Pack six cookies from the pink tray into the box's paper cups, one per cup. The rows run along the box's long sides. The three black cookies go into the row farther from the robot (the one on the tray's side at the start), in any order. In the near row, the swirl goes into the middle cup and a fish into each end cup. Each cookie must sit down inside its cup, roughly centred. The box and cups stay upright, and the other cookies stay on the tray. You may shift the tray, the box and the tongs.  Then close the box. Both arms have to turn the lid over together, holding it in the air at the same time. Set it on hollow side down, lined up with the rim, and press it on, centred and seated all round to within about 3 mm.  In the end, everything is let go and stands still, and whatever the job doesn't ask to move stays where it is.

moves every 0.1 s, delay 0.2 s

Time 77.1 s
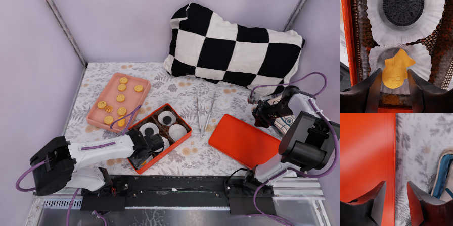C559 R598699350460587528552496585034 L459710312470593523570505571036

L501499500500500499514
L501499500500500499508
L501499500500500499506
hold
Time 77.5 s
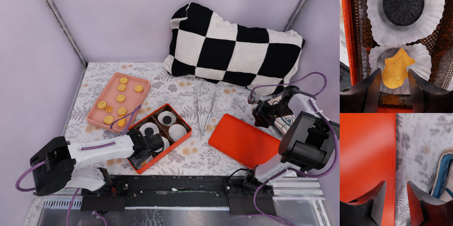C559 R598699350460587528552496585034 L459710312470593523570504571042

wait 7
L500497500
L500494500
L500480501
L500468502500502500500
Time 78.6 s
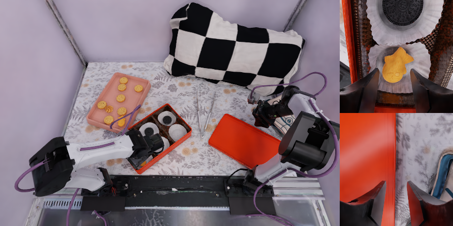C559 R598699350460587528552496585034 L459710312471593523570504571044

L496454512500504499522
L490448521500506499522
L479459530500507501516
L474471532499509503500
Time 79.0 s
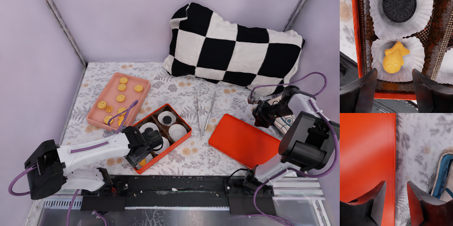C559 R598699350460587528552496585034 L459701314473593524570502571057

L472482534499511504500
L482487526499511503500
L486488531501512501500
L488490537503512499500
